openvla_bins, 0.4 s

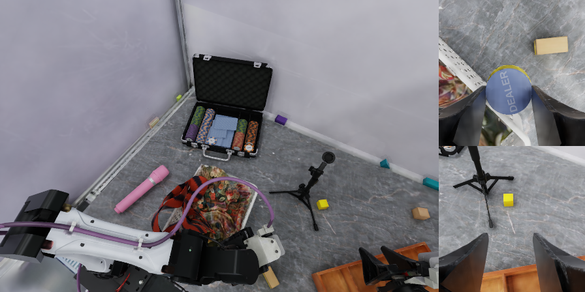R 370 249 564, -7 -71 71, 100 -5 5, 50. L 69 285 615, 64 17 75, 35 81 -47, 48. Camera 786, 0 -56 -83

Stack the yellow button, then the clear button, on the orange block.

128 128 128 128 128 128 153 129 150 143 129 129 127 11
